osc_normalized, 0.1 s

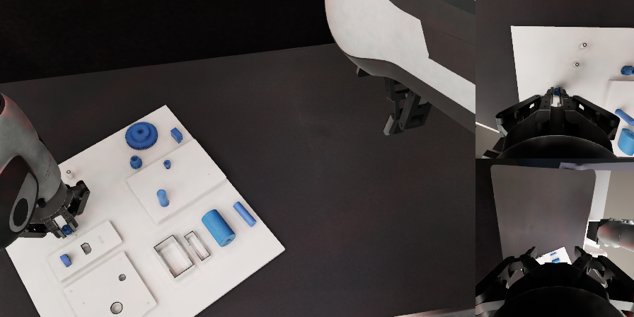R 339 -252 316, 2 -1 -100, -100 -3 -2, 85. L 385 216 39, 1 0 -100, 43 -90 1, 13. Camera 1 -6 797, 51 -10 -85, -20 -98 0

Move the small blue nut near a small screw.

[0.000, 0.000, 0.000, 0.000, 0.000, 0.000, -1.00, 0.000, 0.000, 0.000, 0.000, 0.000, 0.000, 1.00]
